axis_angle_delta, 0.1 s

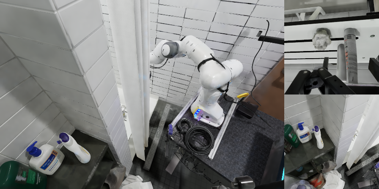R 579 109 -219, -6 74 -67, -99 -10 -3, 68. Camera -18 690 838, 40 -50 -76, -78 -62 0

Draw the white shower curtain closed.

position: -2.5 -2.2 11.2; rotation: -0.86 0.04 0.51 8.6; gripper: 6.8
